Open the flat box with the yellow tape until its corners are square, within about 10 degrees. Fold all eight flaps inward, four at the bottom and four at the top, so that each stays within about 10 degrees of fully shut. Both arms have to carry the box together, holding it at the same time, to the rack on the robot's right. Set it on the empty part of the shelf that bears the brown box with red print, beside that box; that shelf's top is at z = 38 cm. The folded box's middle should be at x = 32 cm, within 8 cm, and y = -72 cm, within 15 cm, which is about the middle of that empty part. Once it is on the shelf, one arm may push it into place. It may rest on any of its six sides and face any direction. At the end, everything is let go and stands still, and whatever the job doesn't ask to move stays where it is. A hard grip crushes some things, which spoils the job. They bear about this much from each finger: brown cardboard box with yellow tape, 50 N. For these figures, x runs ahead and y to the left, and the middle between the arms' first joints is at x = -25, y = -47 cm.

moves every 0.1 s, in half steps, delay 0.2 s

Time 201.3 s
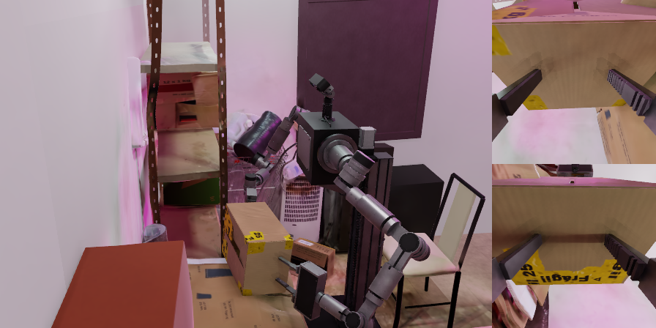C520 R505716655501499400510400501070e528709799 L527717577437496578491600497074e622674542

L494500499
hold
hold
hold
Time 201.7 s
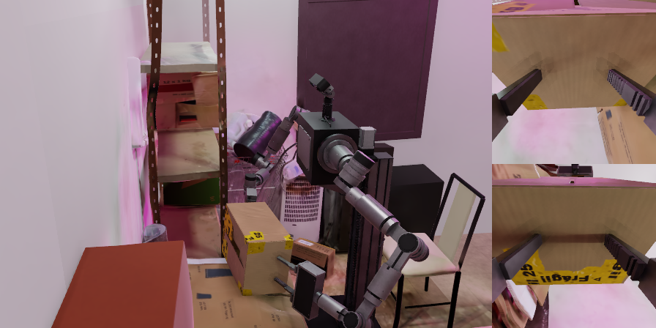C520 R505716655501499400510400501070e528709799 L526717577438496578490600498074e621674542

hold
R498500498 L500500502
L499500506
R500500498 L499500506
R498500498 L499500506500498500500
R498500496 L499500506
R498500496 L499500506
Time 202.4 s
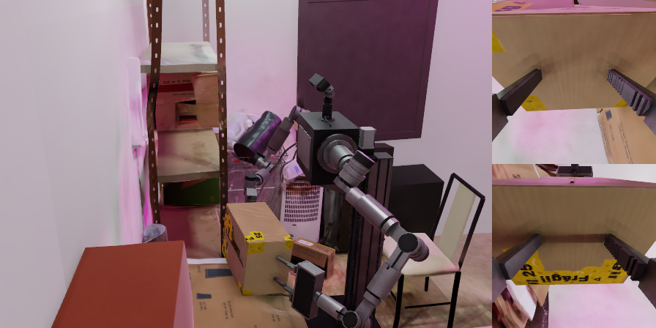C520 R505716654501499400509400501070e528709799 L526717578437496578491600497074e621674542

R496500498500498500500 L499500506
L499500506
L499500506
hold
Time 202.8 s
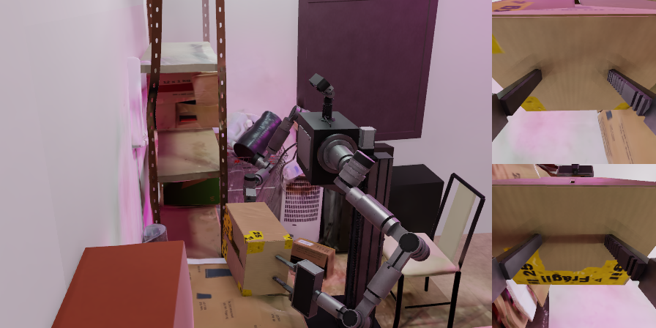C520 R504716654501499400509400501070e528709798 L525717579437496577491600498074e622674542

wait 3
R500498498
R500500496 L500500504
R500488498 L500488504
R500474498 L502476502
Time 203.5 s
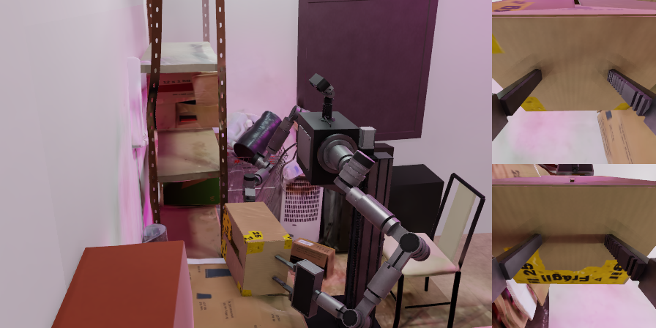C520 R503716654501499400508400501070e527708798 L525716579436496576491600498074e623673543

R500472498 L502472502
R500472498 L502472502
R502472500 L502472502
R502470500 L502472502
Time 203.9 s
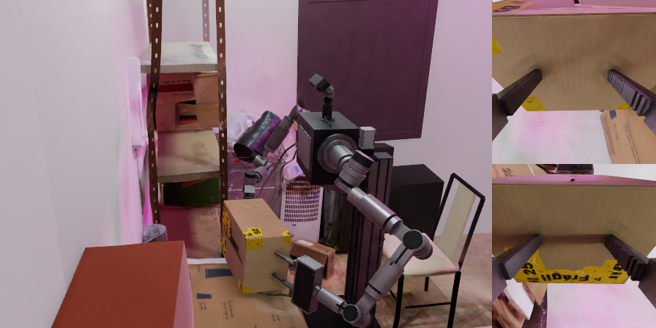C520 R503711653500499400508400501070e523705799 L525711579435496576492600498074e625671543

R500474498 L502476502
R500486498 L502490502
hold
hold
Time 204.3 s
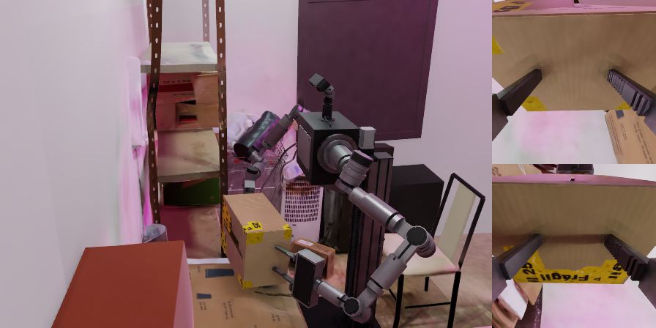C520 R503706653500499400508400501070e519702801 L525707579435496576492600498074e627669543

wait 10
R507492507 L501492510500500500500
R512486515500500498500 L502484516500502498500
R512484519 L504482519
R512484519 L504482521500504500500
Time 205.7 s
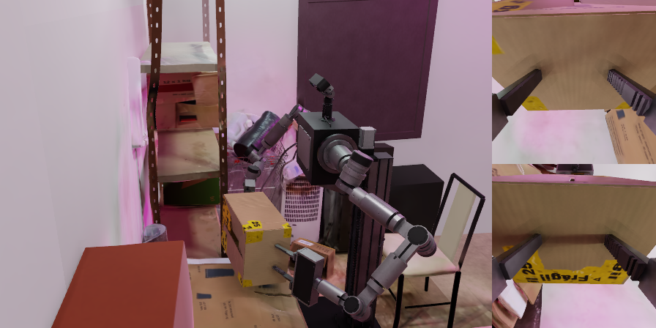C520 R505704656500499400507400501070e516699803 L525705580436497576493600498074e628668544

R512484519500500498500 L504484521500504498500
R512484519 L502484518498504498500
R512484517 L502482518
R510484515502500500500e470456515 L502484518500504500500
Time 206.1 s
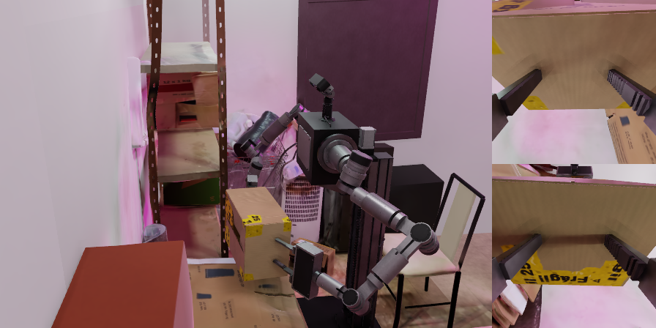C520 R507701660500499400506400501070e512692808 L525701584437498578494600499074e630666544

R510484517e468454513 L504486519500504498500
R512484517500502498500 L504484519498504498500
R512484519 L504484521
R512482519 L504482521500504500500
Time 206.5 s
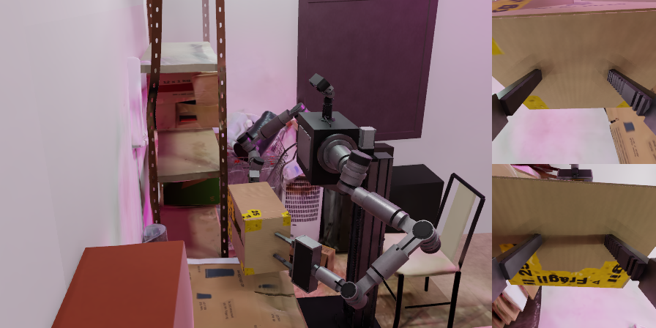C520 R509698664499500400504400500070e507685812 L525698587439499579496600499074e631665544

R512482517500500498500 L504482521500506500500
R512482517e481460510 L502482520
R512482519e483462510 L502484520498504500500
R510484517 L504486519
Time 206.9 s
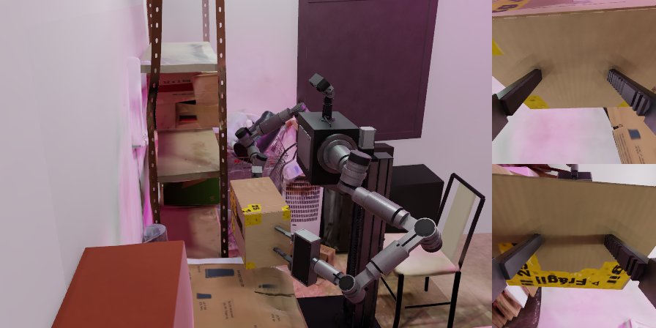C520 R512695667499500400502400500070e505680814 L525694590440499580497600499074e632663544

R508486517500500500500 L504486521500504498500
R506484519 L502484522
R506482521500500500500 L501482524498504500500
R506482521502500500500 L501482524498506500500
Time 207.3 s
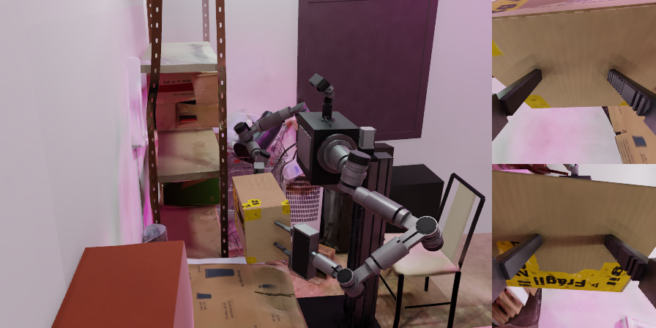C520 R514691672499500400502400500070e502673817 L525691595442500581499600500074e633662545

R508482521502502500500 L501482524
R508484521 L503482524500504500500
R506484521500500500500e504490521 L504484523500506500500
R504484517e504494519 L502486520
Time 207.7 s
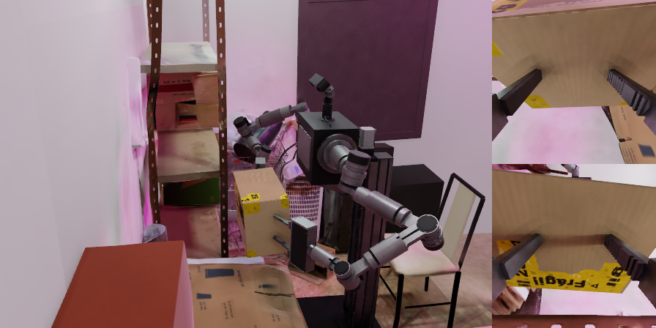C520 R516687677498501400501400499070e502668821 L525687599444500583500600500074e633661544

R502484518 L502486522498504502500
R502484520 L501484526
R500484522 L501484526498506502500
R500484522500500500500 L501484526500506500500
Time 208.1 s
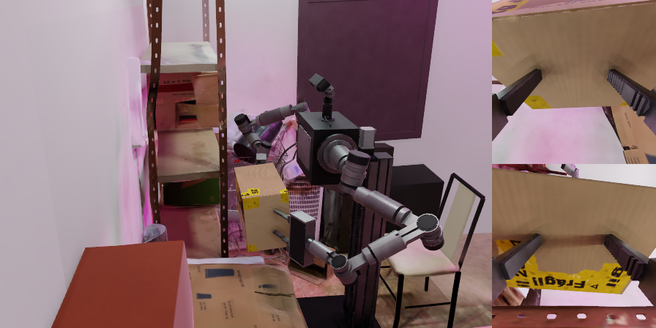C520 R516685680498501400500400499070e502666825 L525684603445500584500600500074e633660544

R500484522 L501484528
R500484522 L501484526498504502500
R500484522 L501484526498506502500
R500486520 L501486524
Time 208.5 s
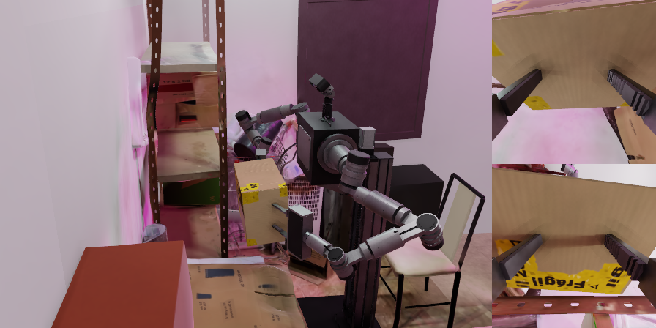C520 R516681686498501400500400499070e504662831 L524681608448501586501600500074e632659544

R500486520 L501486524500504502500
R498484522 L499484526500506502500
R497484524 L499484526498506502500
R497484524 L501484528
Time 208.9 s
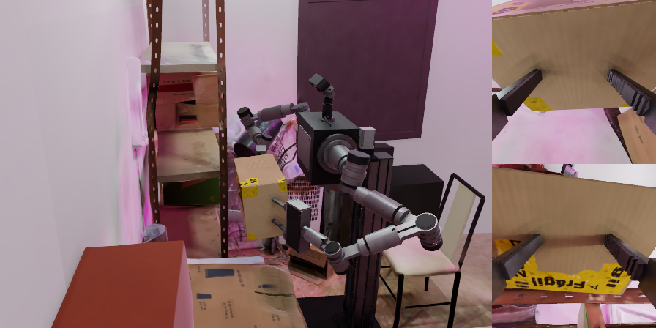C520 R516678690498501400499400499070e506659836 L524678613451501587501600500074e631659543

R498486522 L501484528500504502500
R496486522 L501484526500506502500
R495484524 L501484526500506502500
R498486520 L501486524
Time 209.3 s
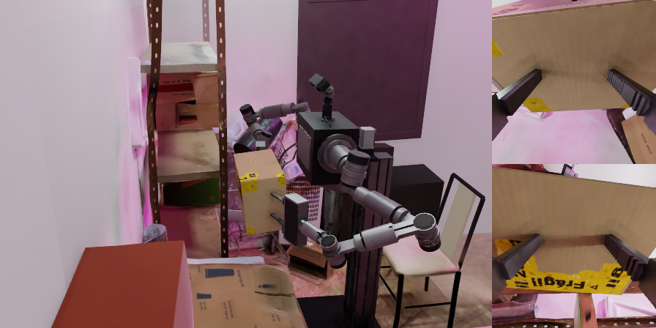C520 R516675695498501400499400499070e509657841 L523675617452501588501600500074e629659542

R498486520 L501486524498504502500
R498484522 L501486526
R495484524 L501486528500506502500
R497486524 L501484528500506502500
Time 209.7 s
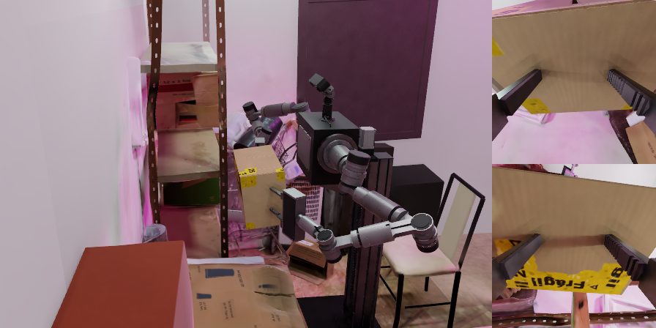C520 R515672699498501400499400499070e513656847 L523672622454501589501600500074e627658540

R498486522 L501484528
R498486522 L501484526500506502500
R497484524 L501484526500506502500
R498486522 L501486526
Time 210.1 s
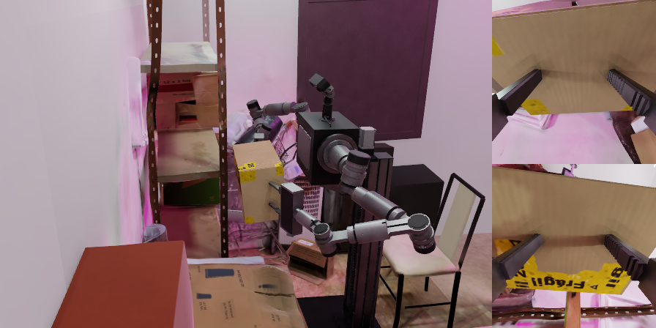C520 R514668704497500400500400500070e518655852 L522669627457501590501600500074e624658539

R498488520 L501486524498504502500
R498486522 L501484526498506502500
R497486524 L501484528500506502500
R497486524 L503484528
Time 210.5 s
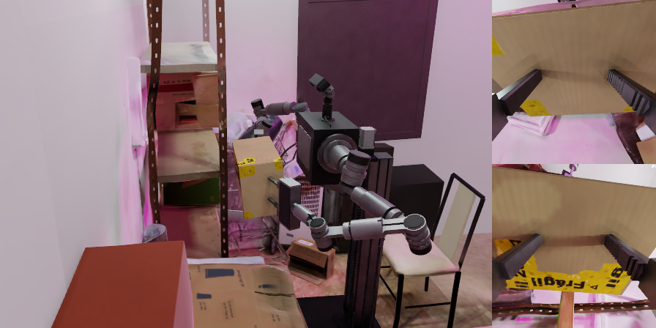C520 R514665710497500400500400500070e524655858 L521665633459501591502600500074e620657537

R497488524 L503484528500504502500
R497488524 L501484528498506504500
R497486524 L501484528498506504500
R498488520 L503486524
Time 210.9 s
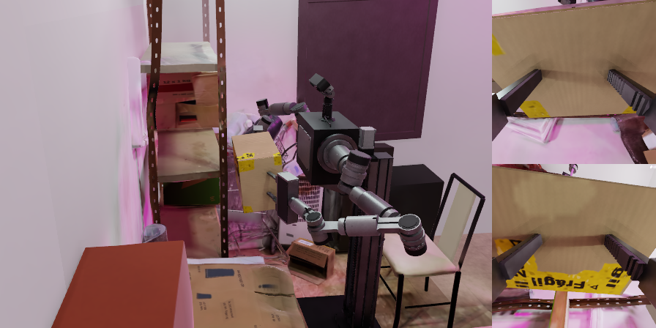C520 R513662714497500400500400500070e529655862 L521663637461501592502600500074e616657536

R500490520 L503486524500504502500
R500488522 L501486526
R497488524 L501486528500504502500
R499488524 L501486528
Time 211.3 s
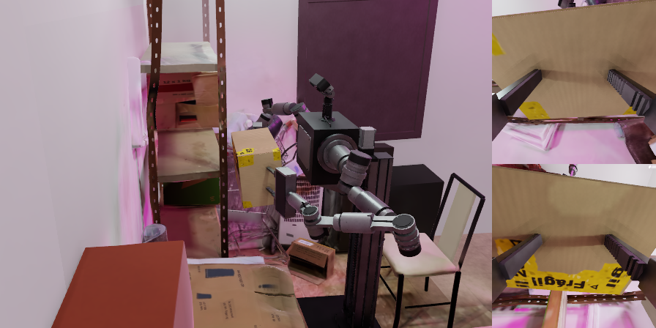C520 R512659720497500400500400500070e535654866 L520659642463501593501600500074e610655534

R499488524e524476517 L503484530500506502500
R499488524e523472514 L503484530
R497484524 L501486528
R498486522 L501488526498504502500
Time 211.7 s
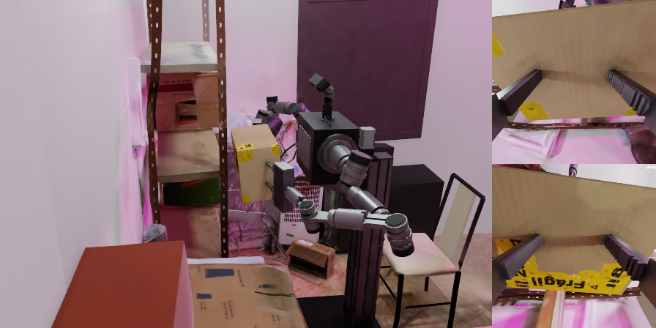C520 R512656724497500400501400500070e540652868 L519657647465500594501600500074e605654533

R498488522 L503486526
R497488524 L503486528
R497488524 L501486530500504502500
R499488524 L501486530
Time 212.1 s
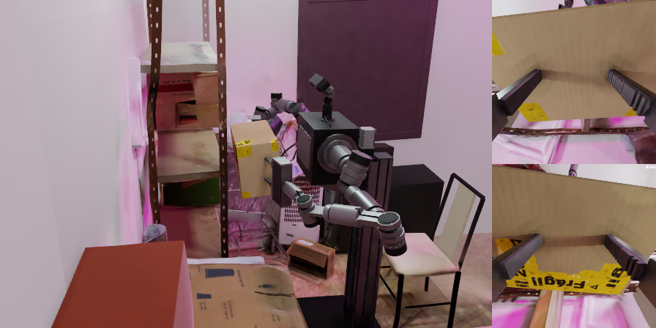C520 R511653729497500400500400500070e545647871 L519654652466501594501600500074e599652532

R499488526 L501486530500504502500
R497486526 L503486530
R497486524 L503486530500504502500
R500488520 L501488526
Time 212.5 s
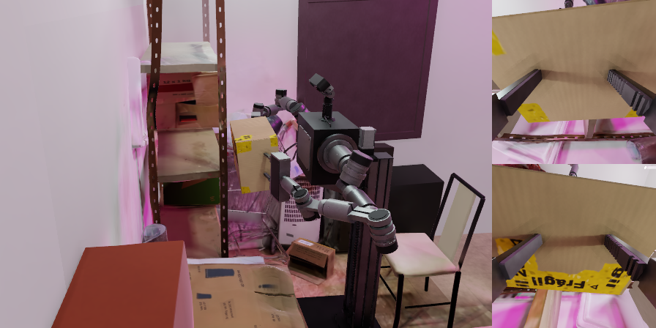C520 R511651734497500400500400500070e550643873 L518651657468501595502600500074e592649531

R498488522 L501490526
R499488524 L503488530500504502500
R499488526 L501488530
R497488524 L501488530e463508506
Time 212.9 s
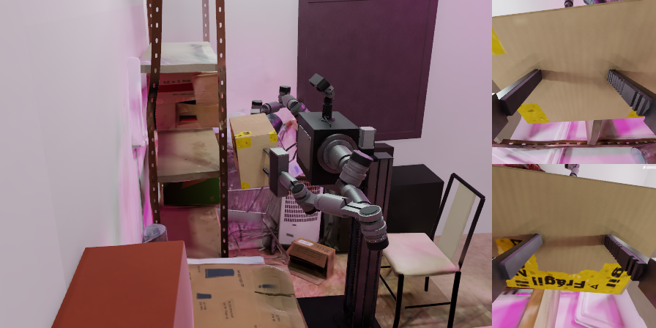C520 R510649739497500400500400500070e555639874 L518649662469500595501600500074e585647532

R497488524 L503488530e463514508
R501486524 L503492530498504502500
R499486526 L501488532
R498488522 L501488528
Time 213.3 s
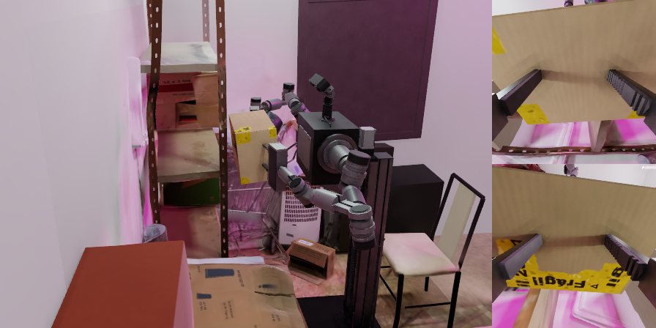C520 R510646745497500400499400500070e559635875 L517646668471500596501600500074e578647533

R498488522 L503490528500504500500
R499488524 L501490530
R499488524e522500502 L501488530e458524514
R499488524e520504502 L503488530e458526516
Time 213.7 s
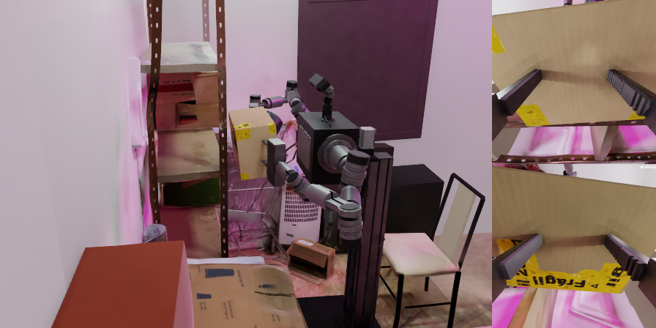C520 R509644750497500400500400500070e564633875 L517643673472501596501600499074e571647535

R499484524 L503488530502504502500
R499484524 L501488532
R499486524 L499490530
R500488522 L501492528
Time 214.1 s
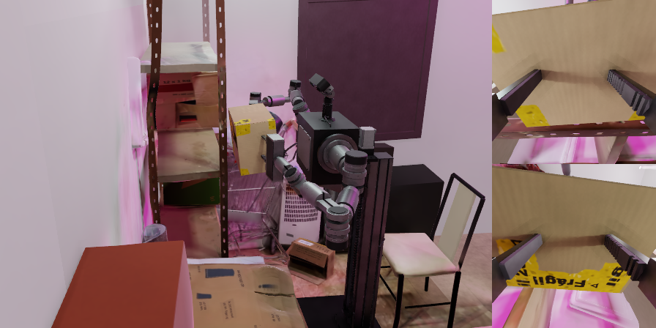C520 R508641756497500400500400500070e568632875 L516640679473500596500600500074e562651538

R498488522 L501492528500504500500
R497488524 L499490530e460500520
R497488524 L499488530
R497488524 L499488530
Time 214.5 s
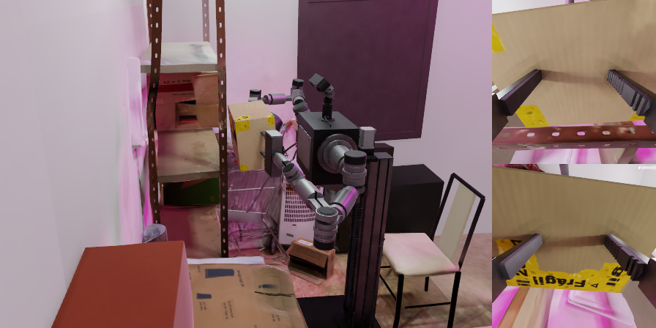C520 R508638761497500400500400500070e571631875 L516638684474500597500600500074e555652542

R497488524500500500500 L499488530
R497486524 L499488530
R497486524 L499488530
R498488522 L499490528
